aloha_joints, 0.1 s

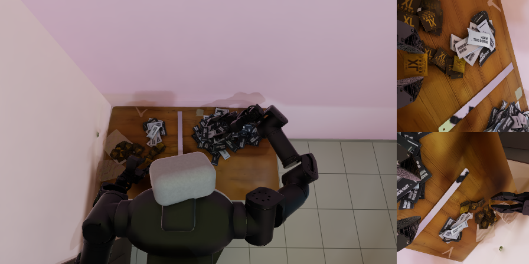R joints -37 -47 47 -82 -6 -32 72, 405 -113 170, -13 74 -66, 75 51 42, 57. L joints 48 16 7 -143 -2 47 -24, 258 223 62, 59 -29 -75, -44 -90 0, 37. Camera 41 -44 1268, 31 0 -95, 1 -100 1
[0.843, 0.287, 0.119, -2.498, -0.032, 0.819, -0.412, 0.40, -0.647, -0.822, 0.815, -1.434, -0.104, -0.557, 1.258, 0.62]

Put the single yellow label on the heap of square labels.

[0.742, 0.205, 0.221, -2.504, 0.094, 0.958, -0.285, 0.29, -0.647, -0.822, 0.815, -1.434, -0.104, -0.557, 1.258, 0.62]
